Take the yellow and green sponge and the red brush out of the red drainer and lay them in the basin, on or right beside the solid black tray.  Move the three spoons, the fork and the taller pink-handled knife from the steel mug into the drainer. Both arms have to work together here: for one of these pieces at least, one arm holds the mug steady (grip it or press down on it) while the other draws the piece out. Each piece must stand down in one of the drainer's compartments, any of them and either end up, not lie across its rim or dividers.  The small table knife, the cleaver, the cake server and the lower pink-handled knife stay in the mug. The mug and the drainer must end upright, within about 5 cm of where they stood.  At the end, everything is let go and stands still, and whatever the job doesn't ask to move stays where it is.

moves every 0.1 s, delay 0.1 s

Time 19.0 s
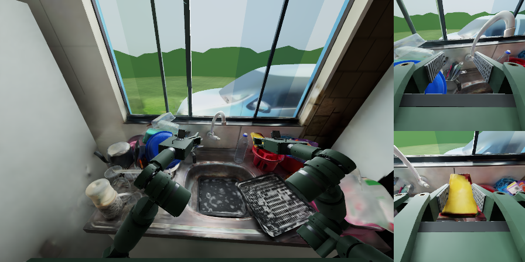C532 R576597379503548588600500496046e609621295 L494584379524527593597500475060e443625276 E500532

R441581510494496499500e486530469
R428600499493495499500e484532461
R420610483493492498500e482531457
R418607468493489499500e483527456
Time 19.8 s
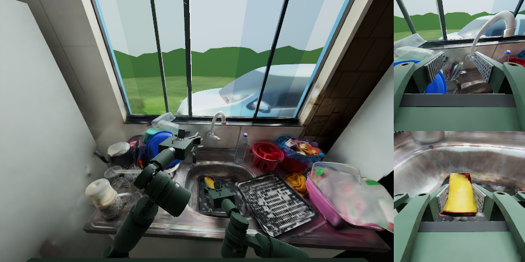C532 R520668364485561578598500519046e598640268 L494584379524527593597500475060e443625276 E500532

R499503498
hold
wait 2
R500505500
R500509500
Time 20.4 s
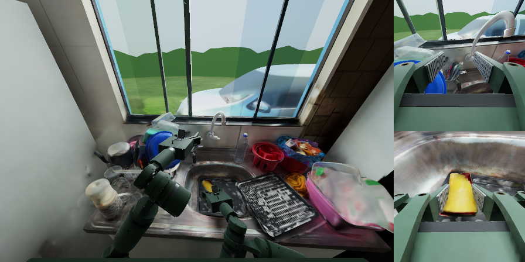C532 R518671363484562577598500521046e598640266 L494584379524527593597500475060e443625276 E500532

R500511500
R500512500
R500512500
R500511500
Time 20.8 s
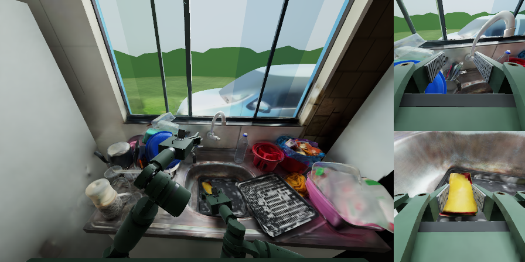C532 R518676363483562577598500521046e599641265 L494584379524527593597500475060e443625276 E500532

R500506500500500500528
R500502500500500500528
R500500500500500500520
R500500500500500500505
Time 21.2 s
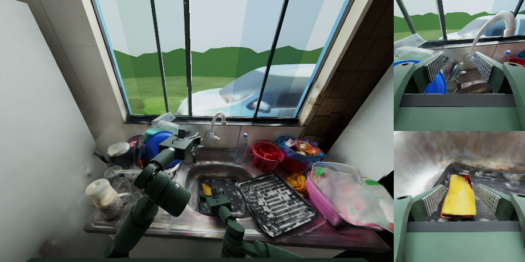C532 R518677363484562577598500521073e599641265 L494584379524527593597500475060e443625276 E500532

hold
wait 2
R502485500
R503470500
R513463501502506503495
